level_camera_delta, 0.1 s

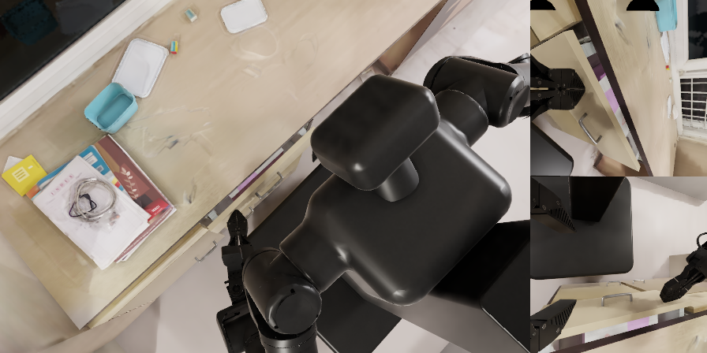R 179 1102 210, -32 90 -30, -68 0 73, 108. L -84 1150 100, -11 52 85, 99 0 13, 0. Camera 1296, 0 98 19, 100 0 0

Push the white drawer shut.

R500500500500500500500 L485497517502497501500
